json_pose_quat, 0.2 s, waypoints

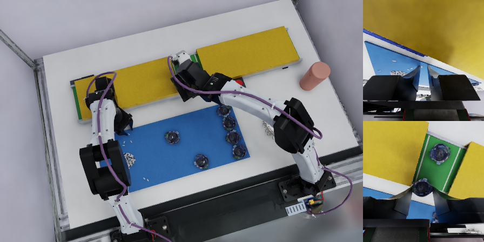R 454 7 65, 59 17 -79, 32 -95 3, 58. L 372 271 20, 0 0 -100, 57 -82 0, 21. Camera 44 151 1052, 28 -8 -96, -27 -96 0
{"right": {"position": [0.454, 0.007, 0.065], "rotation": [0.037, -0.932, -0.158, -0.323], "gripper": 0.058}, "left": {"position": [0.372, 0.271, 0.020], "rotation": [0.002, 0.954, 0.300, -0.001], "gripper": 0.021}}

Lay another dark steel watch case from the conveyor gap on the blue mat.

{"right": {"position": [0.385, 0.057, 0.105], "rotation": [0.106, -0.898, -0.250, -0.346], "gripper": 0.017}, "left": {"position": [0.366, 0.273, 0.024], "rotation": [-0.004, 0.952, 0.304, -0.012]}}
